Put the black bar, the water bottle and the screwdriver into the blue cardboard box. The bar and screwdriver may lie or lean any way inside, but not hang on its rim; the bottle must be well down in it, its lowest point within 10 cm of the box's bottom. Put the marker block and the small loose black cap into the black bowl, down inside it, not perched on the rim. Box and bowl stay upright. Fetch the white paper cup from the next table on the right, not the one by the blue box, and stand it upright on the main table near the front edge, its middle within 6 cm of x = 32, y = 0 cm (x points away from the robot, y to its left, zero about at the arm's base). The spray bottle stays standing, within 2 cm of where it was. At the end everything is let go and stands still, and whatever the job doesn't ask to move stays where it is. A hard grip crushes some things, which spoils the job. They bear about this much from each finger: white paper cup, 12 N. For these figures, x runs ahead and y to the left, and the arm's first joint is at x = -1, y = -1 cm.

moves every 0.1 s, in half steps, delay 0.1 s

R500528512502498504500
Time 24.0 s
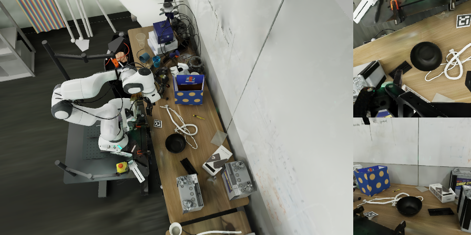C563 R460867452504598483517516597084e340805435

R501556522506496510500
R502560524506496510500
R503572532507496511500
R504580537509496512500
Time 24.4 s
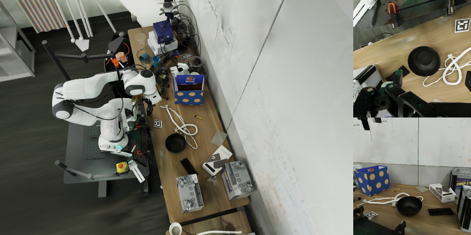C563 R459873453501599484515515598084e343804434

R504588541511496513500
R505572535509496512500
R505574535507496511500
R506576538509494512500
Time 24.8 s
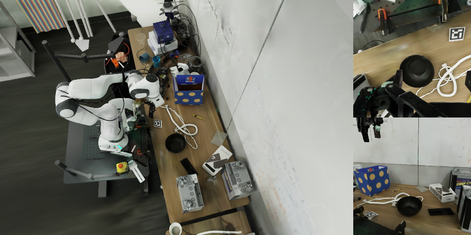C563 R459885457494599488513512598084e349800434

R504586541509494512500
R503572534507494511500
R503574534507494511500
R506576538509494512500
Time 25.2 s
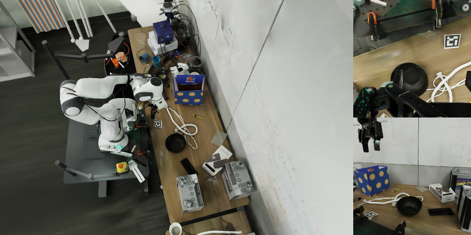C563 R459897462488599491511510599084e357795435

R505586542509494512500
R505572535508496509500
R502576536508496509500
R504578537508496509500
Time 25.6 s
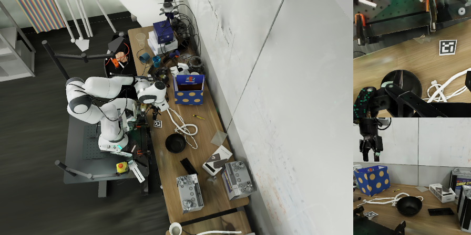C563 R460908466483598494509507599084e368791436

R504586541508496509500
R502572536507496508500
R502576536507496508500
R503580539507496508500
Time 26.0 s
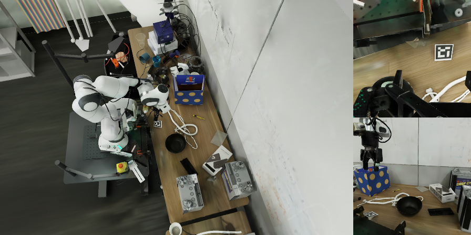C563 R460919470479598496507505600084e380789438

R505586542507496508500
R504572537505496507500
R505576540506498506500
R510578543506498506500
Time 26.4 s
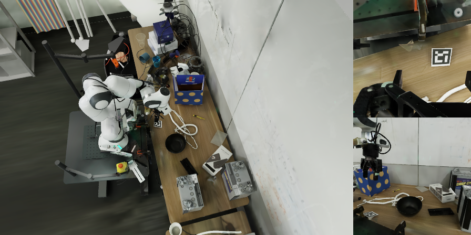C563 R459931474475597497506504600084e393788441

R511584548506498506500
R510570543506500506500
R510574543504500505500
R512580544504500505500
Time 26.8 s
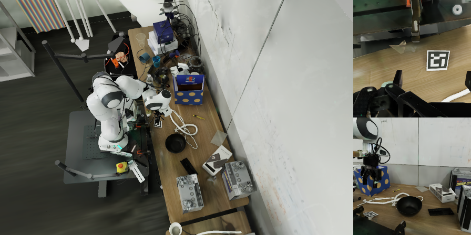C563 R459942478473596499504502600084e407790444

R512588546
R512574539
R510578538500502504500
R510582538
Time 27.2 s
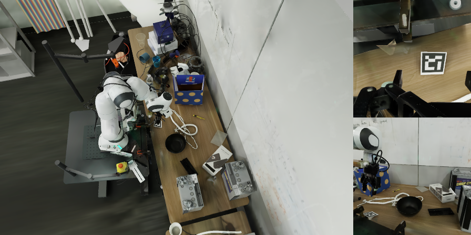C563 R459955483471596501503500600084e422795447

R513586538500502504500
R511578532
R512572523
R512564516
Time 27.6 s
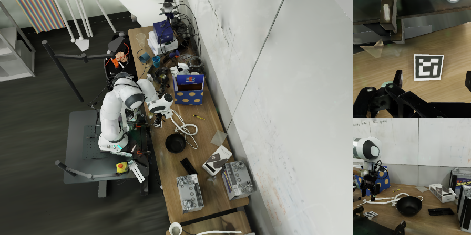C563 R458964487469595501503500600084e433801449

R512554511
R511544509
R510536506
R511530504
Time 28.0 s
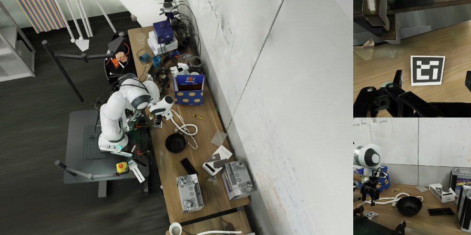C563 R457972489468595502503499600084e440807452

R512526503
R512524503
R512522503
R511520504
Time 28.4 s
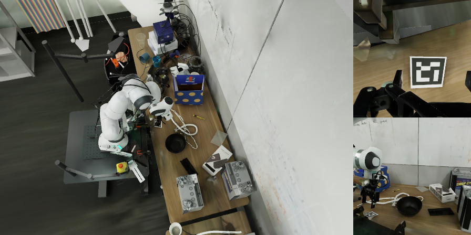C563 R457976489468595502504499600084e443809453

R512516503
R512510503
R515506502
R515504502
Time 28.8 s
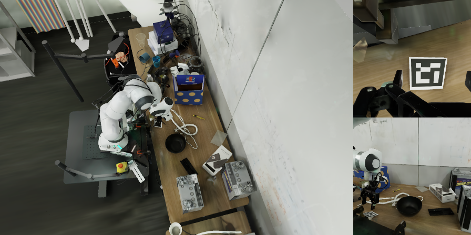C563 R457978489468595502504499600084e444811454

R513502501
R513502501
R510502499
R507502500
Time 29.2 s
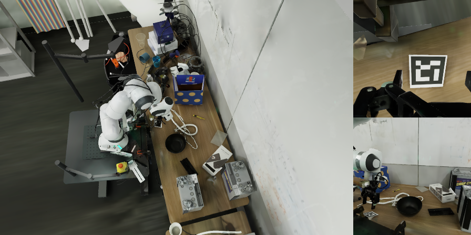C563 R458978489469595501504500600084e444811454

hold
hold
hold
hold
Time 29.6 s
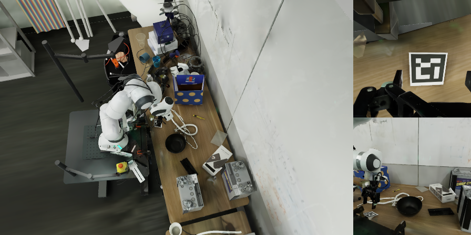C563 R459978489469595501504501600084e445811455

hold
R497518501
R496536500
R494554499
R493560500
R495556501
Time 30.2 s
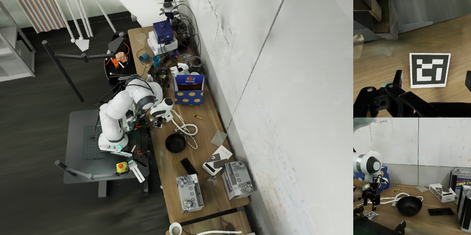C563 R458982489470595501504501600084e447814456

R498540503
R501532503
R502526504
R503522502
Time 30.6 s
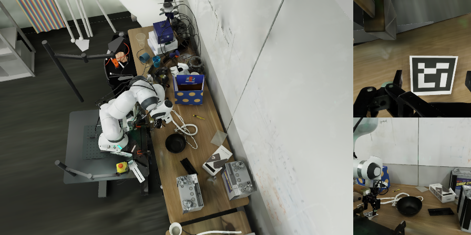C563 R457989489469595501504501600084e451820458

R502520501
R501520503
R499520502
R499520502
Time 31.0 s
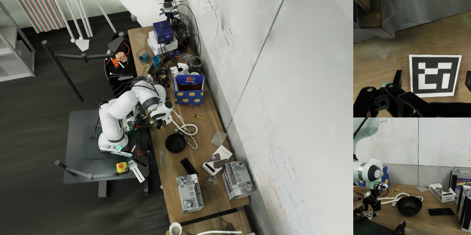C563 R457992489469595501504501600084e453822459

R500514500
R502508501
R502504501
hold
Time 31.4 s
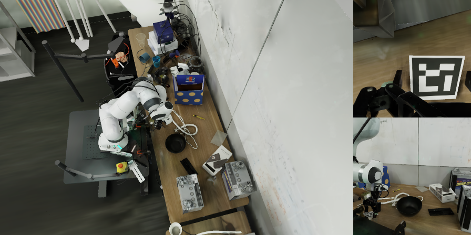C563 R457994489469595501504501600084e454824459

R502500501502498501460
R500500500502498501460
R500500500502498501460
R500500500502498501460
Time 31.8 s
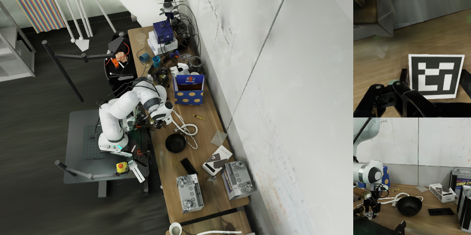C563 R458994489469595501504500600067e454825459

R498500499502500501460
R498500499502500501460
R498500499502500501460
hold
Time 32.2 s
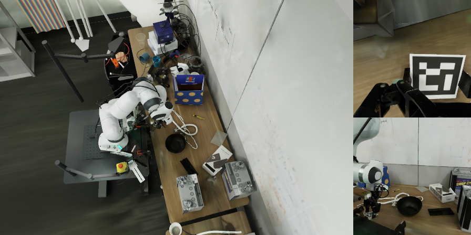C563 R458994489469595501504500600064e454825459

hold
hold
hold
hold
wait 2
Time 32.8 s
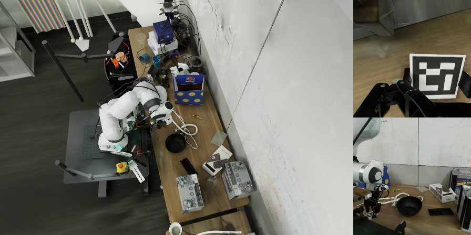C563 R458994489469595501504500600063e455825459

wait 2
R498470499
R499442497
R518410473498506499490
R536384447498510496490
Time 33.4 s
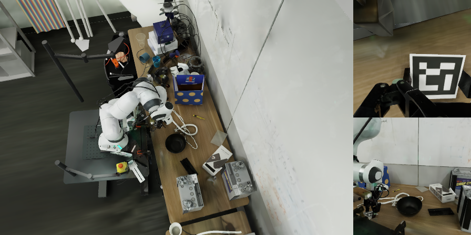C563 R458992489469595502504499600063e454823457

R554374418498516496490
R563374400498520496490
R555390400498522496490
R547408411498520496490
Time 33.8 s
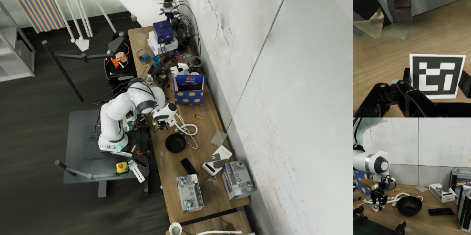C563 R468979479471596504512499599063e448813448

R537422424497518498490
R534434429498518499490
R538442427498518499490
R541448425498518499490
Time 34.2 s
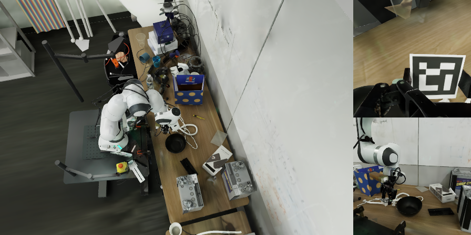C563 R476971466474596507522499598063e442806441

R546458420498520499490
R551466423498520499490
R556474426498520499490
R559492430498520496490
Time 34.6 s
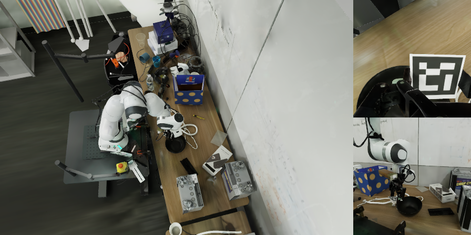C563 R483967454476597508531500595063e440804436

R560508436497518494490
R557522441497516494490
R555548453497514494490
R550568462497510494490
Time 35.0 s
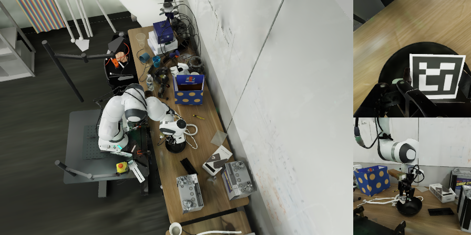C563 R490969443479597509540500592063e442806432

R540566475497508494490
R531568486499504495490
R526562494
R523554497
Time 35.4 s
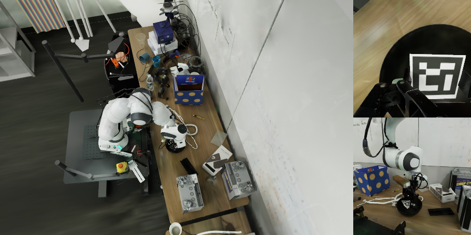C563 R493979439482598509543500590064e450813430

R523542497
R521534496
R521526496
R520520498
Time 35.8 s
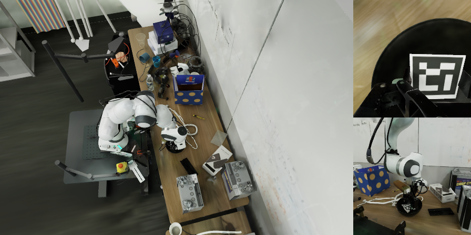C563 R493986439482598509543500590064e455819430

R518516497
R518516497
R516514496
R516516496
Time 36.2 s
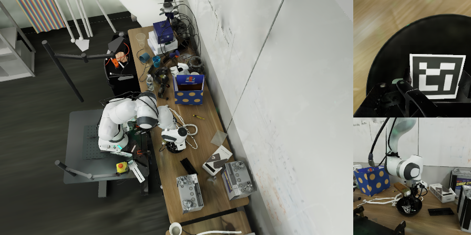C563 R494989439482598509543499590064e457822430

R516510496
R516504496
R516498496
R514498496497500498514
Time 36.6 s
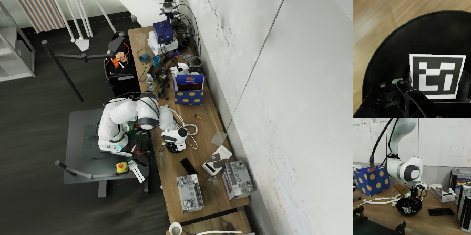C563 R494991439482598509543499590064e458824429

R514496496497500498508
R513496498498500499508
R510496499
R503498502
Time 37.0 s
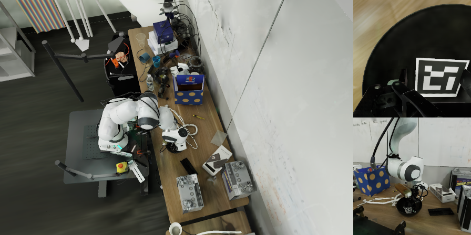C563 R496991438483598509544499590072e458824430

hold
hold
hold
hold
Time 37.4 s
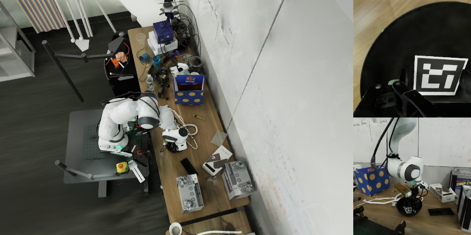C563 R496991439483598508543500590071e458824430

hold
hold
hold
hold
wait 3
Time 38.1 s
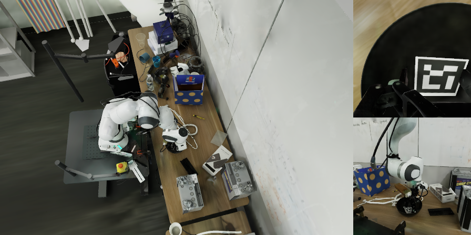C563 R496991438483598508543500590071e458823430

hold
R502466501
R502432501
R505396499500488500500
R505370499500478500500
R502380497500462500500
R497402494499450502500
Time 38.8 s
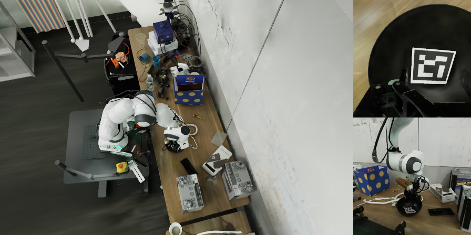C563 R499980438482598508539500592071e453817431

R495434493499444502500
R495460493499440502500
R499476490501440503500
R504482489501440503500
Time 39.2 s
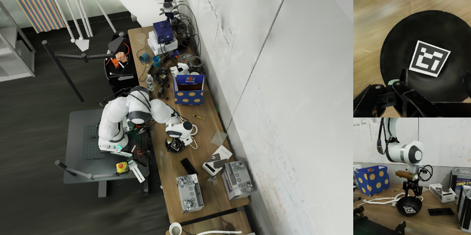C563 R499970437479598502511500599071e447810432

R511482488501440503500
R515482486499438502500
R517482482499438502500
R517484482498438503500
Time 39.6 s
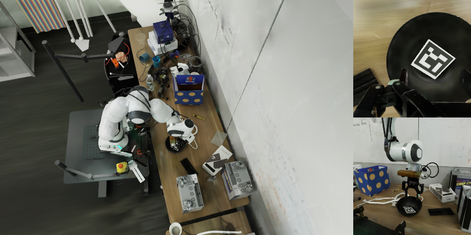C563 R500969436477597497486500599071e447810432

R516486480498440503500
R517488478499440502500
R517490475499440502500
R516492472499438502500
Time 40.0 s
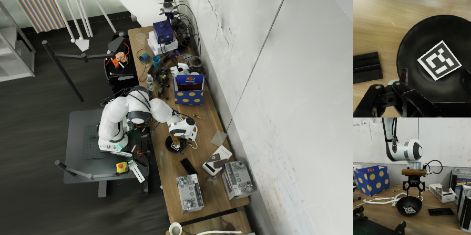C563 R502967433477597490458500591071e447810432

R515492470498438503500
R517492466497438501500
R517494463497440501513
R516496461497440501513
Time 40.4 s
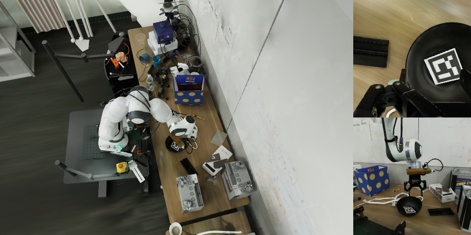C563 R504967430480596483434499575073e447810432

R519496460497440501510
R520498461498440499500
R522498462499438497500
R523500465501438498500
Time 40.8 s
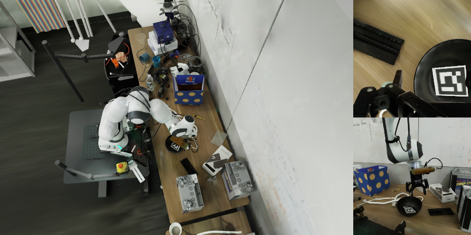C563 R505966424483595475416499554084e447810431

R520502465501438498500
R517506466502438497500
R516510468502438497500
R514512469504440498500
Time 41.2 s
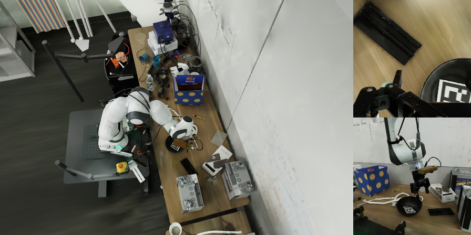C563 R509966418491595469404499527084e447810430

R513514470503440499500
R514516471503438499500
R517518471504438498500
R517520471504438498500
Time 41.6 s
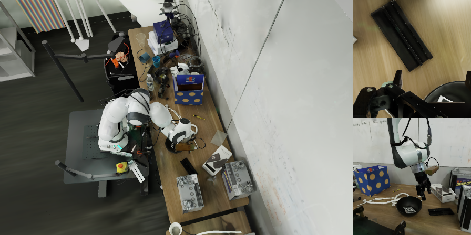C563 R512967411500594466400499495084e447811428

R518524469505438499500
R518528469505438499500
R524534467505438499500
R528538468504440498500
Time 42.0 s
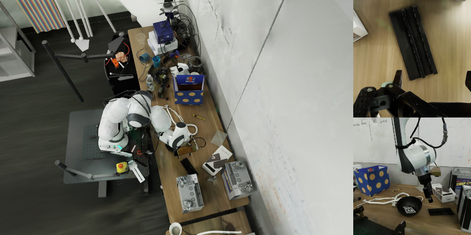C563 R514969405509594466404498471084e449812426

R524534482505454499500
R520540493505468499500
R517544503507476500500
R517544507507482500500
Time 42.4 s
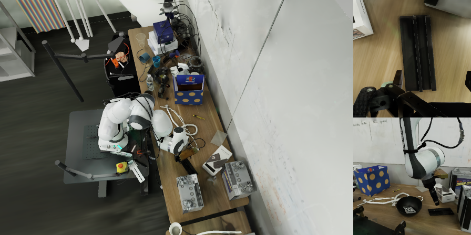C563 R516973399515593467412498453084e452816424

R513542510507486500500
R510538510508488498500
R510534510508488498500
R508530509508490498500
